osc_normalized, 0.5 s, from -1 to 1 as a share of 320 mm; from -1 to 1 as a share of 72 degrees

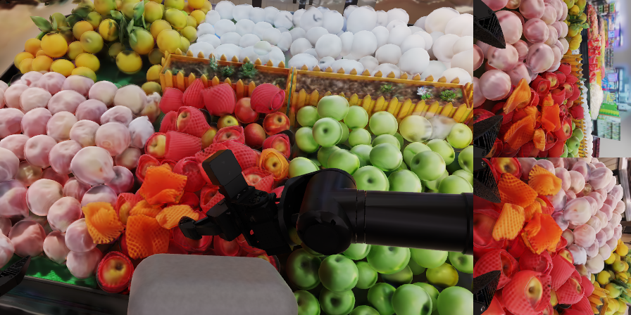R 414 102 229, 47 61 -64, 81 -59 3, 92. L 267 440 214, 89 -36 -26, -38 -93 0, 92. Camera -18 -56 918, 63 12 -76, 19 -98 0

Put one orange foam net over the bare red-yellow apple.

[-0.061, 0.056, -0.086, -0.034, 0.060, -0.048, -1.00, 0.000, 0.000, 0.000, 0.000, 0.000, 0.000, -1.00]
